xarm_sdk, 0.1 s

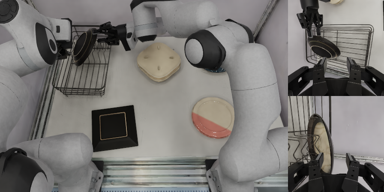R 620 255 184, 3 98 -20, 1 20 98, 48. L 423 323 336, 44 -7 -89, -90 -1 -44, 42. Camera -154 5 973, 48 3 -87, -1 -100 -4
right.set_servo_cartesian([620.0, 254.7, 183.8, 101.5, 0.0, 178.5])
right.set_gripper_position(476)
left.set_servo_cartesian([423.1, 322.7, 335.9, -153.5, -3.8, -91.3])
left.set_gripper_position(420)

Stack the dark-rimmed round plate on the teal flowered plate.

right.set_servo_cartesian([628.6, 270.8, 181.3, 99.3, -0.5, 177.0])
right.set_gripper_position(477)
left.set_gripper_position(417)
